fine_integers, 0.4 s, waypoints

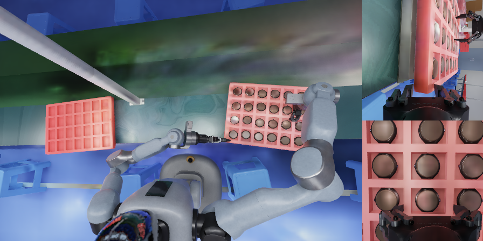R 463 -607 90, -2 -3 -100, 99 -10 -1, 95. L 298 -279 81, -4 -92 -40, -1 -40 92, 43. Camera 284 -203 1148, 12 17 -98, 2 -99 -17
46343,-60705,8975,23195,20972,-520,9467,29822,-27882,8065,19827,-392,-328,4276

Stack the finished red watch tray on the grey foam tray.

46889,-65039,6909,23445,20743,-341,5388,30765,-31958,6615,19875,-569,-379,0
